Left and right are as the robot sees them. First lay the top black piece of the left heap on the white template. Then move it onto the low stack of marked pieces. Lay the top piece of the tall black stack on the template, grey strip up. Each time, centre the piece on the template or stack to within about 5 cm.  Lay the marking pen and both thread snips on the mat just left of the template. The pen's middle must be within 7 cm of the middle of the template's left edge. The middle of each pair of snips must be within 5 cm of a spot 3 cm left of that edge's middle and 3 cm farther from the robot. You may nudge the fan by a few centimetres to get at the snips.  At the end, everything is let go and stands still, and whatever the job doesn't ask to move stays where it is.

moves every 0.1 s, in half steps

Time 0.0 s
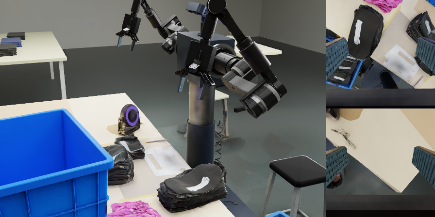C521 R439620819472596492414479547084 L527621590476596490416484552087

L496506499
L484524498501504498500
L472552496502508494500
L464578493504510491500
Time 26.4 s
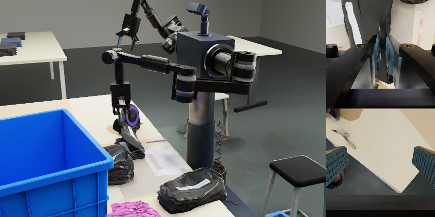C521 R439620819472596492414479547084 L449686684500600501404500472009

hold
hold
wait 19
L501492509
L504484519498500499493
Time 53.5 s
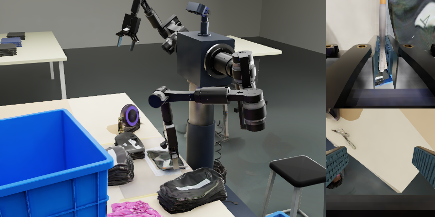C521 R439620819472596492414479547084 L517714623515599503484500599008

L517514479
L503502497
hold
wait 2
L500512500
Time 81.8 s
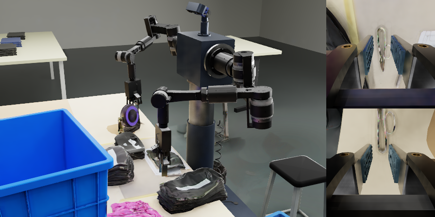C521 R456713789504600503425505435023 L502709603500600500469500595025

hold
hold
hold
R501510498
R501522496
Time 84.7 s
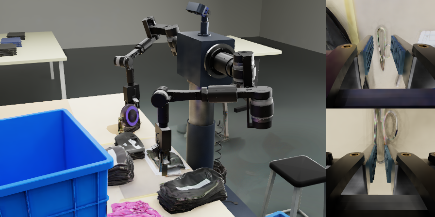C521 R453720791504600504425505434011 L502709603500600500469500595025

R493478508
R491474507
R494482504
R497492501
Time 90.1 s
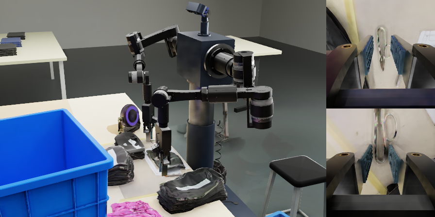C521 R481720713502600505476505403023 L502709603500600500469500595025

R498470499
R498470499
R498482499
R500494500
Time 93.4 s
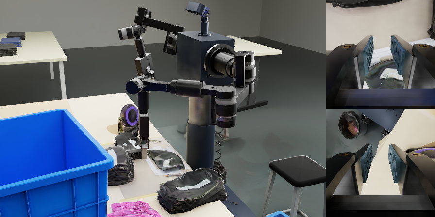C521 R481668762518597517439524424023 L478705638500600502489498599025

L460484634500520500500
L468484642500520500500
L480484644500520500500
L490484644500520500500
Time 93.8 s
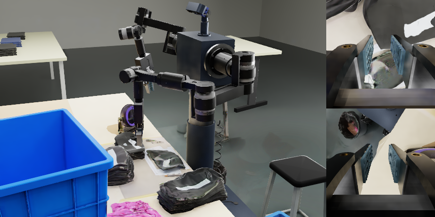C521 R481668762518597517439524424023 L472702667500600502503498600025

L500486641497518501500
L510486637497518501500
L520488629498518499500
L524488616498516499500
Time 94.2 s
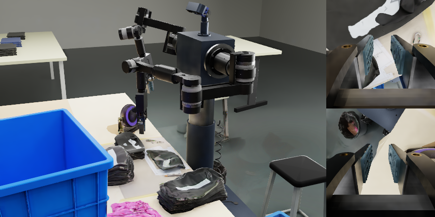C521 R481668762518597517439524424023 L474700691500600501514499599025

L529490603498514499500
L529492586500510500500
L525496569500508500500
L518496548497508501500
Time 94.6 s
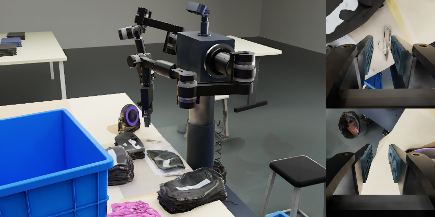C521 R481668762518597517439524424023 L480698711500600500522500598025

L513498528
L505500510
hold
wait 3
L500512500
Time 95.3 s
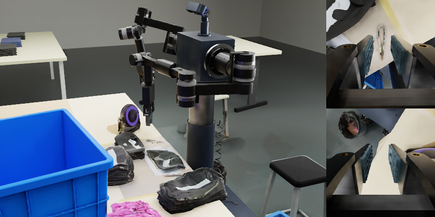C521 R481668762518597517439524424023 L481698714500600499524501597025

L500524500
L500528500
L499528502
L499528502
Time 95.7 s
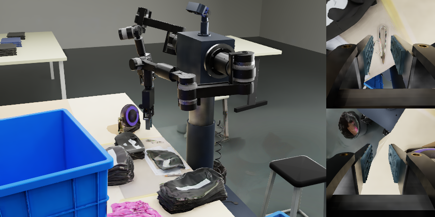C521 R481668762518597517439524424023 L481704713500600499523501597025

L500528500
L498528499
L497528501
L499528502503502499500
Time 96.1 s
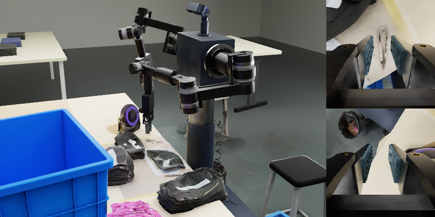C521 R481668762518597517439524424023 L481710714500600500524500597025

L500528500
L500528500
L500526500
L500526500
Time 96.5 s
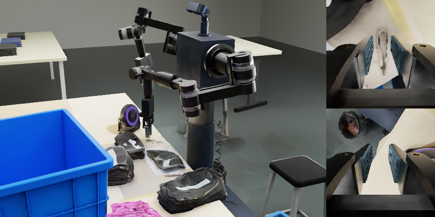C521 R481668762518597517439524424023 L481715713500600500524500597025

L500524500
L499522502
L499520502
L500518500
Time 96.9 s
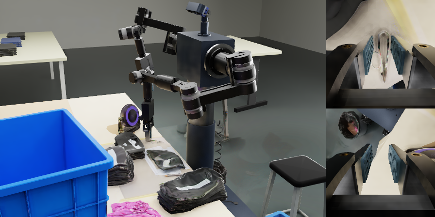C521 R481668762518597517439524424023 L481720713501600500524500597025

L500510500
L500506500
L500506500
L500506500
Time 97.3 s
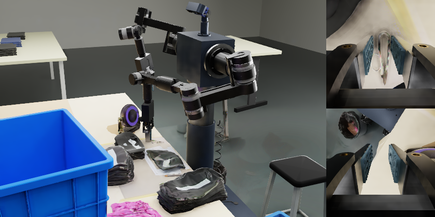C521 R481668762518597517439524424023 L481721713501600500524500597025

L500506500
L500504500500500500476
L502502501500500500476
L500500500500500500486
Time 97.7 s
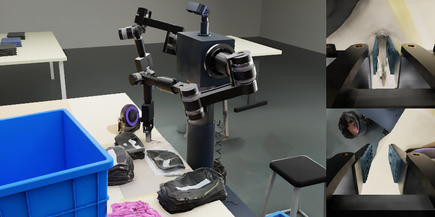C521 R481668762518597517439524424023 L481722713500600500524500597011

L500500500500500500490
L501500503500500500490
L500500500500500500490
L500488500
L500476500
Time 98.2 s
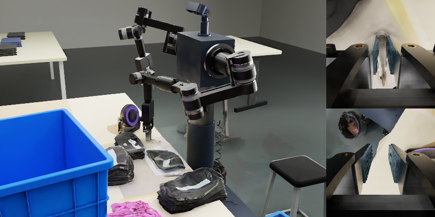C521 R481668762518597517439524424023 L481720714500600501524499597011

L500472500
L500472500
L498482499
L500494500
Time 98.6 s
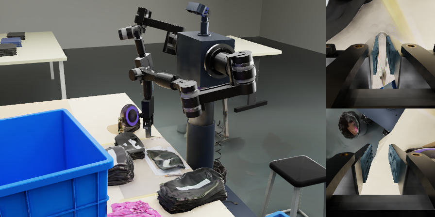C521 R481668762518597517439524424023 L480716714500600501524499597011

L502498501
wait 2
L499498491
L497488463500502500490
L499478429498506499490
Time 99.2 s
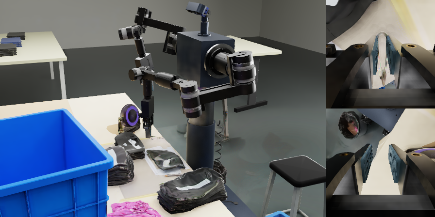C521 R481668762518597517439524424023 L481715711500600501525499597011

L503466401498508499490
L513458387500508500490
L522454384499506502490
L532452392499506502490
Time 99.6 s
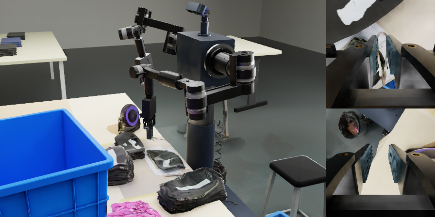C521 R481668762518597517439524424023 L485705686500600500532500595011

L537456407500508500490
L533466431
L522480459500502500490
L510492485
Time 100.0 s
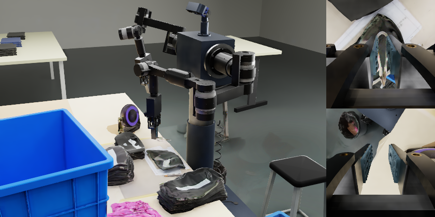C521 R481668762518597517439524424023 L490699674500600500535500594011

L501498496
hold
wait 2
L496502488500498500490
L489512455502490501490
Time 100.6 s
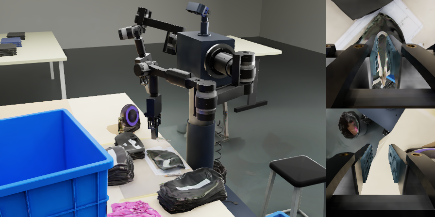C521 R481668762518597517439524424023 L490700672500600500534500594011

L481524414504482501490
L483534376504476501490
L493540348503470499490
L509544335501468498490
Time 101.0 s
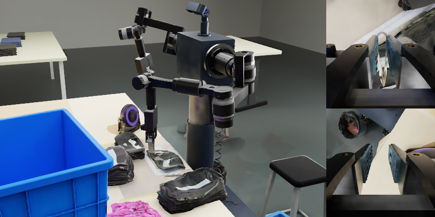C521 R481668762518597517439524424023 L488707645500600502517498599011

L524546334498470499490
L535540351496472499490
L538532382496478499490
L527520429498488499490
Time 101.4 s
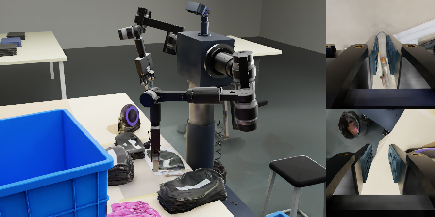C521 R481668762518597517439524424023 L494715617500600500500500600011

L511508472
L502500494
hold
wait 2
L500510500
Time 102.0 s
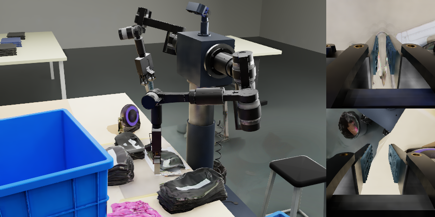C521 R481668762518597517439524424023 L495715616500600500498500600011

L500520500
L499522502
L500518500
L500516500
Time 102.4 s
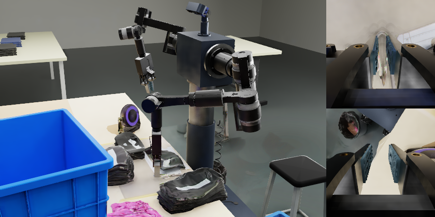C521 R481668762518597517439524424023 L495719616500600500498500600011

L500516500
L500512500
L500506500500498500516
L500500500498498499516
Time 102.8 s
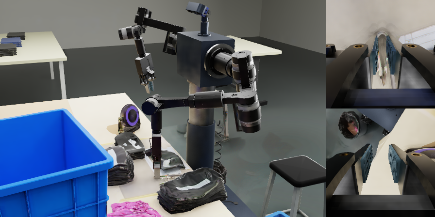C521 R481668762518597517439524424023 L495721616500600500498500600016

L500500500498500499515
L500500500500502500505
L500488500
L500476500
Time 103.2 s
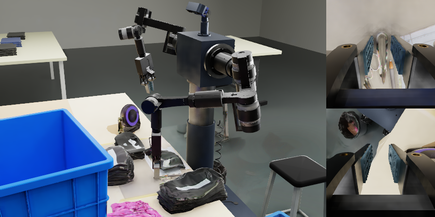C521 R481668762518597517439524424023 L495720616500600500499500600025

L500470500
L500470500
L500482500
L500494500
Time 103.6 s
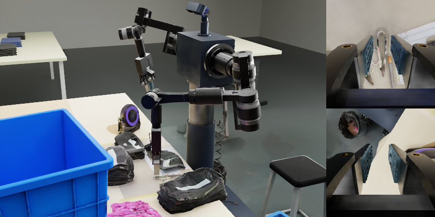C521 R481668762518597517439524424023 L495715616500600500499500600025

hold
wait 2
L503480497
L514426492500498500500
L532368489
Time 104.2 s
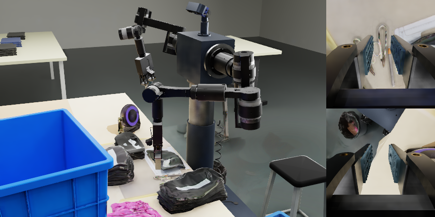C521 R481668762518597517439524424023 L497704615501600500498500600025

L552338492
L566342499
L566372506
L547422505
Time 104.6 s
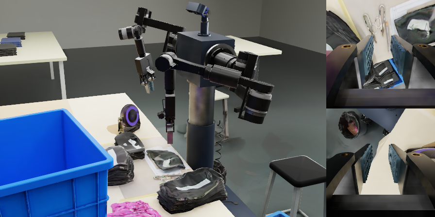C521 R481668762518597517439524424023 L509677615501600500498500600025

L519470501
L503494499
hold
hold
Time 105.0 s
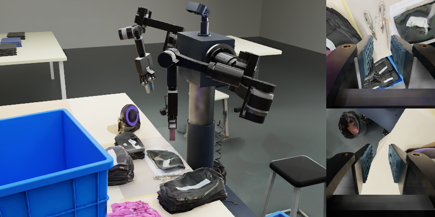C521 R481668762518597517439524424023 L511673615500600500498500600025

hold
hold
hold
hold
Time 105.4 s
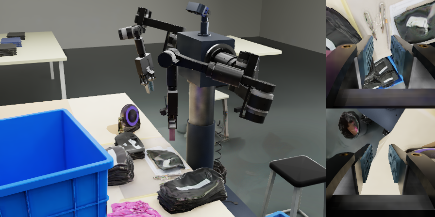C521 R481668762518597517439524424023 L511673615500600500498500600025

hold
hold
hold
hold
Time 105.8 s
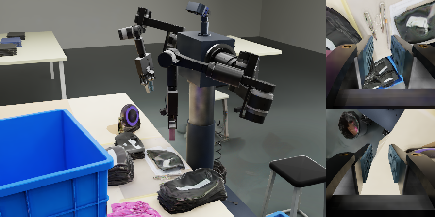C521 R481668762518597517439524424023 L511673615500600500498500600025

hold
hold
hold
hold
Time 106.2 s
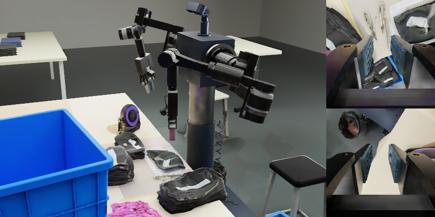C521 R481668762518597517439524424023 L511673615500600500498500600025

done
